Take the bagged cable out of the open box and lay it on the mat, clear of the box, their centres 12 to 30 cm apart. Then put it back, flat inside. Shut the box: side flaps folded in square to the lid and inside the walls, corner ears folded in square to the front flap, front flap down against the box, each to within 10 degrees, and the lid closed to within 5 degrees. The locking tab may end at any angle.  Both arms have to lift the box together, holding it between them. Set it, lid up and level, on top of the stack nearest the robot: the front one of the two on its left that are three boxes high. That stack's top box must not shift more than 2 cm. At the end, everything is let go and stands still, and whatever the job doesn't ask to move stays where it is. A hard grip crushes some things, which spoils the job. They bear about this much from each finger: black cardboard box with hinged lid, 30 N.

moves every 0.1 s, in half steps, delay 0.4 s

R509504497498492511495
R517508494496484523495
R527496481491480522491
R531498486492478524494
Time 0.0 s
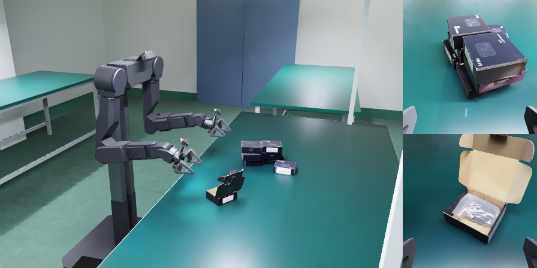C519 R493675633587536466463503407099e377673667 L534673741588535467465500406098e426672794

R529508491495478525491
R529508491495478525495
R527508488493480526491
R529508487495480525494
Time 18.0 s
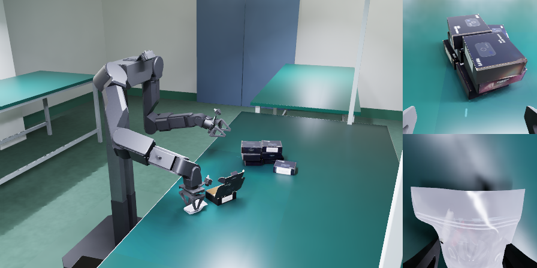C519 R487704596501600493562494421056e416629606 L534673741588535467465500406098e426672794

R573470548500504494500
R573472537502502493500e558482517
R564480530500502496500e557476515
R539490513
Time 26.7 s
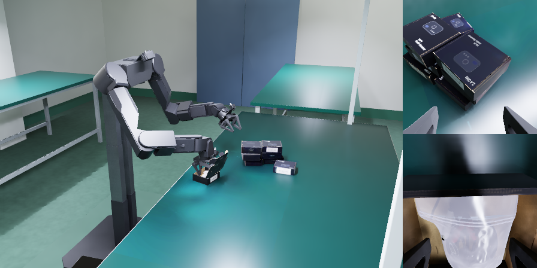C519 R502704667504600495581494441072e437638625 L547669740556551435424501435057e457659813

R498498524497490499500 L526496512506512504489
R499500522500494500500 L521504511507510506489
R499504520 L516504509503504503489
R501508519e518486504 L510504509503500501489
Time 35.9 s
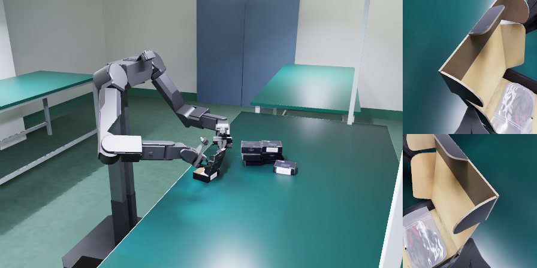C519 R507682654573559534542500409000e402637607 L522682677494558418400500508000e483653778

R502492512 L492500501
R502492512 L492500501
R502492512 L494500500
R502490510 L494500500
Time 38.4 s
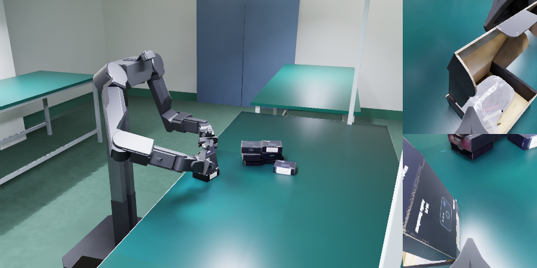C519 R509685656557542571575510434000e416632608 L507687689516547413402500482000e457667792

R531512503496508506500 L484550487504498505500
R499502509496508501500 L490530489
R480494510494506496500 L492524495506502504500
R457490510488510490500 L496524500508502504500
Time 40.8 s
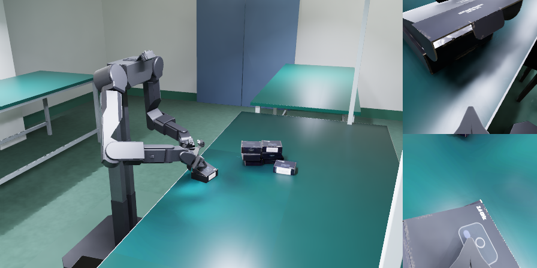C519 R503693674570558541551500414000e403648617 L484705699522546414403499474000e431670803

R502528471496506506500 L496486489
R502526470496506506500 L499486492
R502522470495506504500 L503488497
R502520470495506504500 L508488499
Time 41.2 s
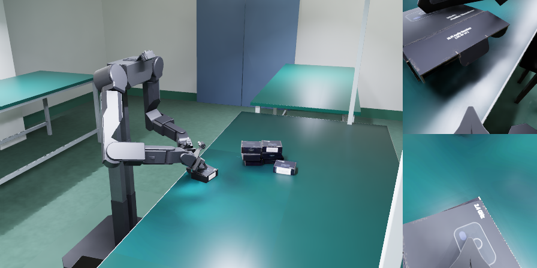C519 R504695674570559541550500413000e403649618 L482705696522546414403499474000e430670802

R500518472495504504500 L508486499
R500520472496504506500 L508486499
R500520470496506506500 L508486499
R501514474497506503500 L506490500
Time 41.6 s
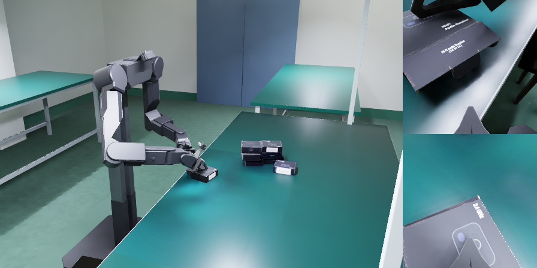C519 R504696673570559540550500413000e404649618 L480705695522546414403498475000e429671801

R500512477 L504494500
R499512481 L504496500
R499514481
R498514484
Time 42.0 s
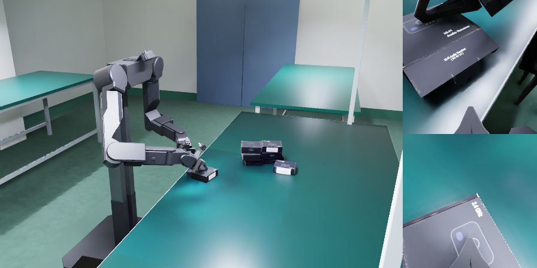C519 R504696673570559540550500413000e404649618 L481704695522545414403499474000e429671801

R498512484
R498512484
R498512484 L505506483
R498512484 L507512467
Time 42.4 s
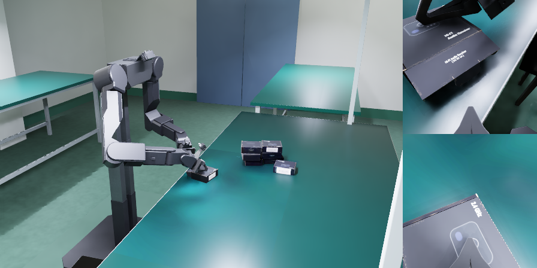C519 R504697673570559540550500413000e404649618 L481703695523545414403500474000e429671800

R498512484 L510512462
R498512484 L512516470
R498512484 L521516475
R498512484 L526514471
R498512484 L527508475
R498512484 L520506484
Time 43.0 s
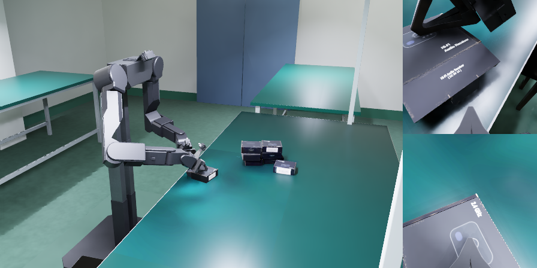C519 R504697673570559540550500413000e404649618 L482703689524544413403500474000e430672796

R495512487 L516504492
R495512487 L516500492
R496512489 L497490510
R496512489 L479482529
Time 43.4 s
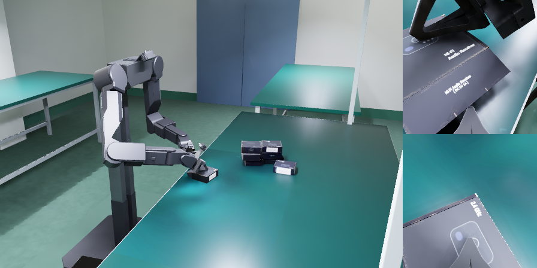C519 R505696672570559539549500413000e404649618 L485704685523544413403500474000e434673792

R496512489 L483460530
R496512489 L495446525
R496512489 L529460504
R496512489 L545482488
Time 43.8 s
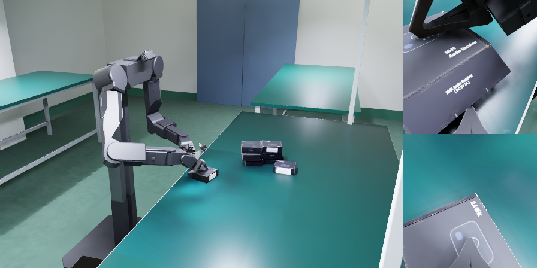C519 R505697672570559539549500413000e404649618 L485704685523545414403500474000e434673792

R496512489 L536518493
R496512489 L516544503
R496512489 L498546507506500504500
R496512489 L501538504506500504500
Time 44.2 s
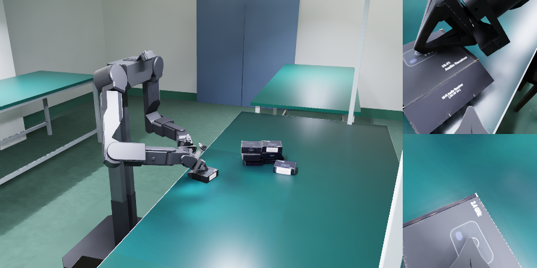C519 R505697672570559539549500413000e404649618 L484696686523544413403500474000e431672794

R496512489 L508528497
R496512489 L514524493
R496512489 L519516487
R496512489 L520506486
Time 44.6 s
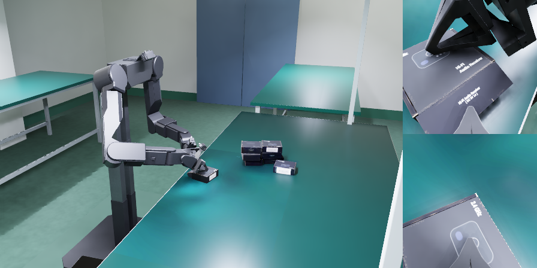C519 R505697672570559539549500413000e404649618 L487699686524543413403501474000e435672792

R496512489 L515508488
R496512489 L514512491
R496512489 L515512490
R494512489 L517512489
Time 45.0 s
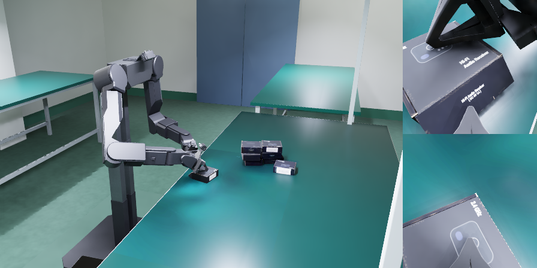C519 R505697672570559539549500413000e404649618 L489702685524544414404500474000e437672791

R497508491 L516514492
R495506493 L513516495
R494506496 L509516497
R495506498 L508516499
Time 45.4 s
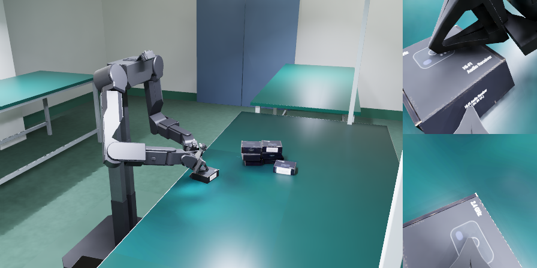C519 R505696671571559539548499413000e404649618 L491702683523543413403500474000e439672790

R495506498 L508516499
R495506498 L508516499
R495506498 L508516499
R495506498 L508514499
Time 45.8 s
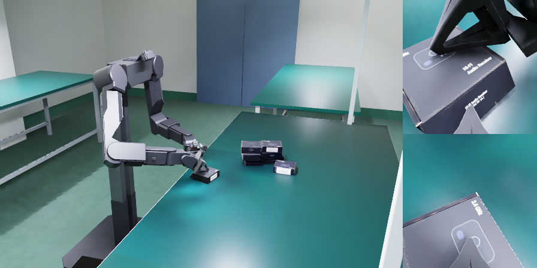C519 R506697671571559538548499412000e404649618 L492702682523543413403500475000e439672789

R495506498 L508514499
R497504499 L491506505
R500502500 L476498511
R505492496 L471502515
R509484495 L467514521
R518490479 L481520518
R530494465 L490520514
R526504467 L500518513
R517514477 L504520511
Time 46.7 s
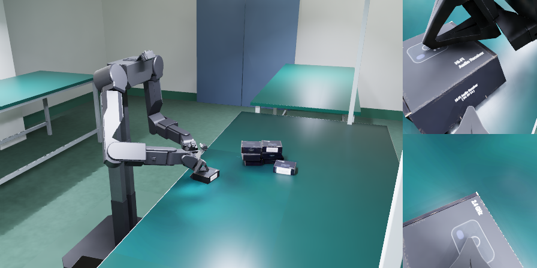C519 R506697670570561538548499412000e405648618 L488702683523545414404499474000e436673790

R504514494 L511518507
R502512495 L517514500
R502510493 L521514499
R502510493 L526510495
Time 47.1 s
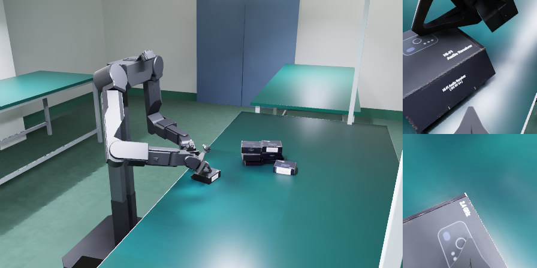C519 R509697667570560539549500413000e407647617 L487703683523543413404500474000e435673790

R502512493 L523508492
R502510493 L520508490
R502510493 L512506491
R502510493 L512506491
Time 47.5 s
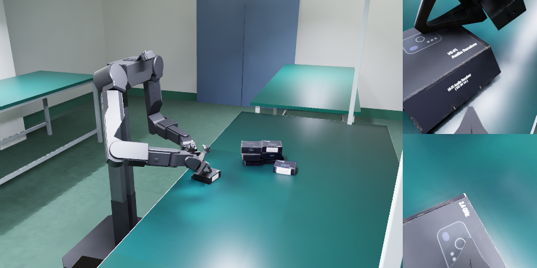C519 R509697666570560539549500413000e407647617 L489704683524544413404500474000e437673790

R502510493 L514504491
R502510493 L514504491
R502510493 L514504491
R502510493 L514504493
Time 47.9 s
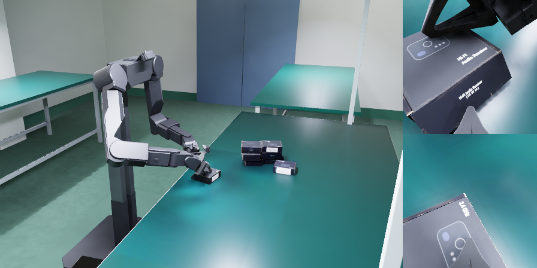C519 R509697666570560539549500413000e407647617 L491704682524544414404501474000e439672788

R502510493 L512502493
R500512494 L509504497
R502512493 L504504499
R502512493 L504504500
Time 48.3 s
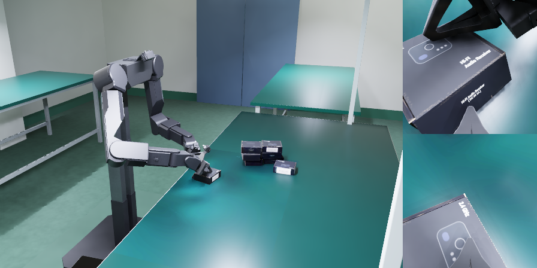C519 R510696666570559539549500413000e407647617 L493704681524544414403501474000e441672787

R502512493 L504504499
R500512494 L504504499
R500512494 L504504500
R502512493 L504504500
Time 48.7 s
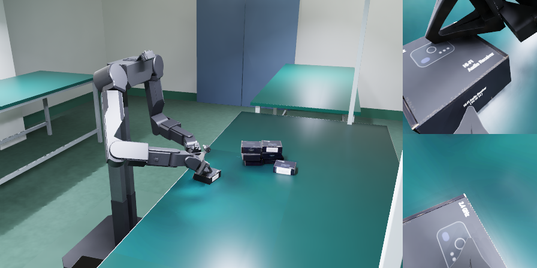C519 R510696666570559539549500413000e407647617 L494703680524545414403501474000e441672786

R502510493
R502510493
R500512494
R496510495 L498504501
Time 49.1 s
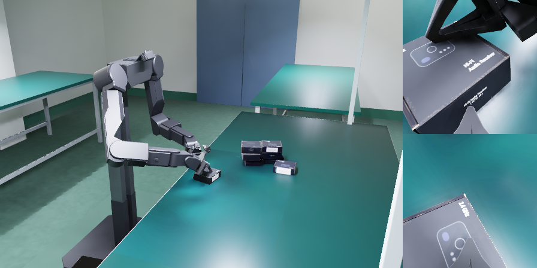C519 R510696666570559539549500413000e407647617 L494704680523545414403500474000e442672786

R492508496 L497508503
R495506498 L502510499
R495504498 L507508495
R495504498 L507502495
R494504500 L505498492
R494504500 L507498491
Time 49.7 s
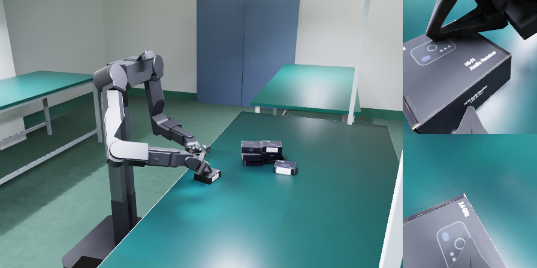C519 R510696666570560539549500413000e407647617 L494705680523545414403500474000e442672786

R494504500 L505498492
R494504502 L508496493
R492504503 L508496493
R493504505 L508496493
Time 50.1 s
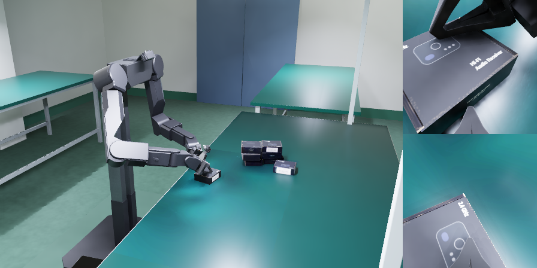C519 R510697666570560538548500412000e407647617 L496705679523545414403500474000e443672785

R493504505 L506496493
R493504505 L504496494
R493504505 L504496494
R493504505 L504496494
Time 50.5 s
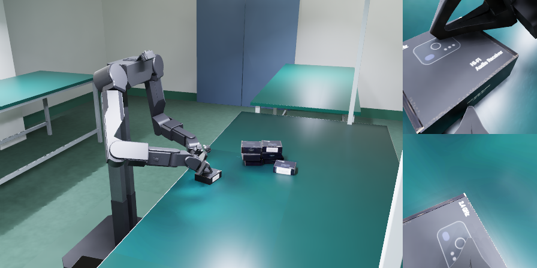C519 R510696665571560538547499412000e407647617 L496705679523545414403500474000e444672784

R493504505 L504496494
R493504505 L504496494
R493504505 L505496496
R486488492500508500500 L503486525
R479472482500516500500 L502478552
R481472488501510497500 L504484552
R475474477502510495500 L530498557508502499500
R468474465504516492500 L546502549513506501500
R454478455502516493500 L569500553514506497500
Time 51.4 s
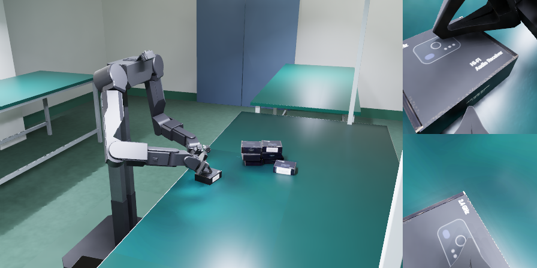C519 R508696664572561534544499410000e405647617 L496704679522545413403498475000e445672785

R474478476502508495500 L558498542509500497500
R488484496504510492500 L540510515510500498500
R499484503504516488500 L524512491509504501500
R489494510505514492500 L530508484509504501500
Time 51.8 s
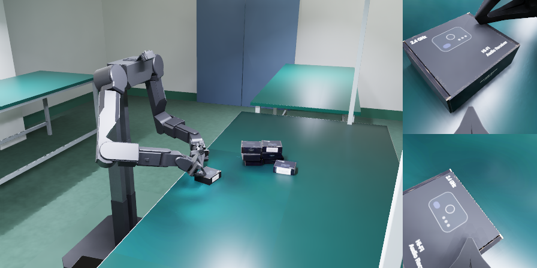C519 R500697657574562526534498406000e396647615 L500702686518548414402498479000e447670790

R500488517506506493500 L520496484
R518478521507502489500 L506500483503502501500
R527474522504504488500 L504508488
R523484521503504490500 L508506486503504503500
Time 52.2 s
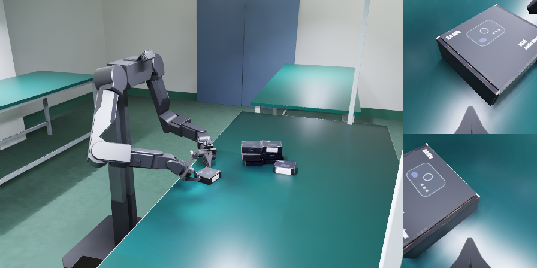C519 R493701651576562517523498403000e389647614 L509703689517553417402500480000e455668790

R517488523505502492500 L512500487
R517488517505502492500 L510500488502502499500
R519488516504502492500 L504504488504502500500
R518492515504504494500 L504504488
